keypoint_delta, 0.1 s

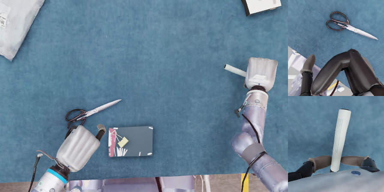R 388 897 86, -1 100 -2, 21 2 98, 16, tips -6 102 114, -20 122 139, -22 84 85, -39 81 76, -54 84 60. L -139 820 -114, -1 100 0, 71 1 70, 99, tips 9 76 143, 17 166 139, 26 84 89, 39 86 72, 55 87 60. Camera 946, 5 100 2, 100 -5 0

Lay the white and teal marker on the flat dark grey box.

R474498483506501515496500485t500500500 L500500500503500503496500496t500501500i500500500
